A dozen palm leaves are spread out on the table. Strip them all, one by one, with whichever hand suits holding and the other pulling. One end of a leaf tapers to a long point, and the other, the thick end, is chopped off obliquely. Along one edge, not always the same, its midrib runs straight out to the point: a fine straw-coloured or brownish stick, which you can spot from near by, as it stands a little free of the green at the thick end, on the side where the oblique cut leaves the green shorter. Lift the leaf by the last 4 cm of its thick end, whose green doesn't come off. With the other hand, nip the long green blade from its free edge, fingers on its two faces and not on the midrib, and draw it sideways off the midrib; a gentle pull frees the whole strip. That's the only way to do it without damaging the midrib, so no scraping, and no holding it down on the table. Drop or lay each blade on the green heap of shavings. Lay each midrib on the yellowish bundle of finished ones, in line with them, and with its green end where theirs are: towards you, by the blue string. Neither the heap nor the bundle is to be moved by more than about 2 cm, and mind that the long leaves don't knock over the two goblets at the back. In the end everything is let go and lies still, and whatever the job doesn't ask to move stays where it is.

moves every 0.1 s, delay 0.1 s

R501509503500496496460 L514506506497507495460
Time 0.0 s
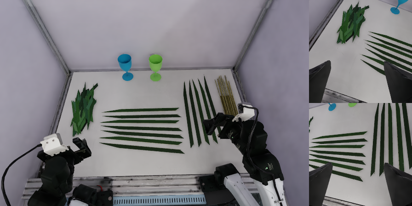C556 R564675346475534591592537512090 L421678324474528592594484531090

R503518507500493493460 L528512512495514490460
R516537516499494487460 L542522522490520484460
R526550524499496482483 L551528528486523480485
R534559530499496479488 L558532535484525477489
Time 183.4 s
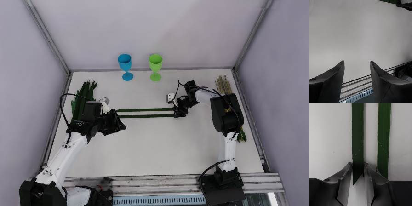C556 R530745393431572498499502600021 L462707353542575551586449506041

R503458480487518511500 L522501509503497491500
R494451476489530508500 L526501511504497489500
R485443478493540507500 L528500513504497487500
R479448476496544506500 L530498513505497486500
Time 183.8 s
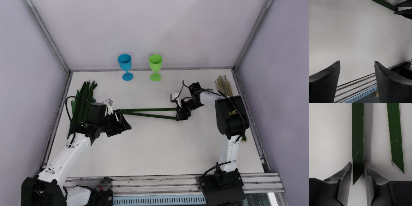C556 R532740385426567500514516598021 L468709354545573551582444508056

R476458474495547505500 L532497513505497486500
R478470473493548505500 L532496513505497486500
R482477473491550506500 L533495513505498485500
R483479476492551507500 L531496513505497486500
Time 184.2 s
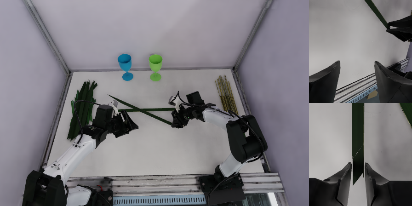C556 R525731370429567519547525585021 L476711355551568553576435509056

R483479478493552509500 L531497513505497486500
R484480480493552512500 L531497512506498487500
R485481482494553514500 L530498513506497488500
R486481484494552517500 L528499513506497489500
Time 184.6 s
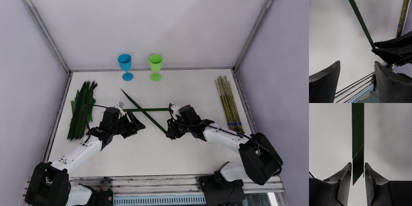C556 R519729355438570536573535558021 L485714356557562553569428510056

R485481484496551520500 L527500513506497491500
R485481487497546522500 L526502513505497492500
R487481489499542523500 L525504512505497494500
R490482496501534521500 L521504511504497495500
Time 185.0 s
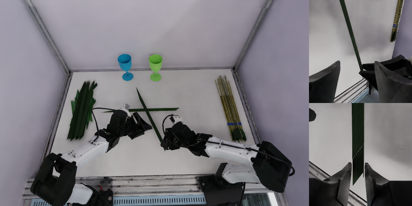C556 R514728343445569547584545531021 L492718357561558554564424509056

R492482500502528518500 L518503510504497497500
R494483506504521515500 L517503510505497497500
R495484508505515512500 L518505510505497498500
R498485511506511510500 L518505509504498498500
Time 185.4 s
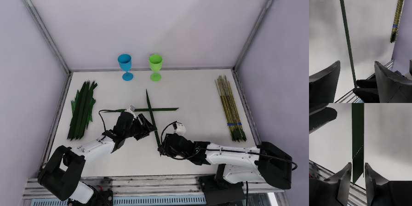C556 R510728336449566555583555511021 L499723357562557554563423510056

R499485512506509508500 L515505508503498498500
R499484513507508508500 L511501508503498498495
R499484513507508508500 L508496509504498498495
R499484512507508507500 L506492509505499498493
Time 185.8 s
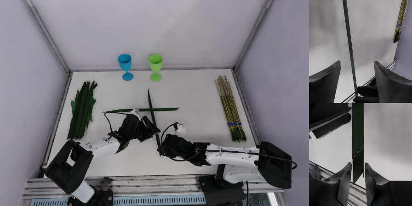C556 R510728336450566556583556508021 L503727356562559552564424511056

R499484512507507507500 L504490509505499498493
R499485511506506507500 L504490509505499498493
R499490510505505505500 L504490508504498498493
R500496506503503502500 L504490508504498498493
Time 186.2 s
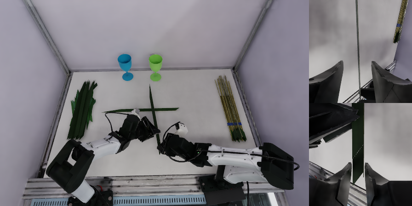C556 R510725338449561561580560507021 L504728357562558553564423510045

R500500503 L503491507504499498493
L502492507503499498495
R501503499 L502493505
R501503499 L502495504
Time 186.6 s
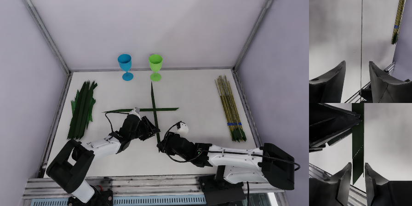C556 R510724339449558564579561507021 L504727358562557555563423509037

R501503499 L501496502
R501503499 L501497502
R500503498 L501497502
R500503498 L501497501
R500503498 L501498501
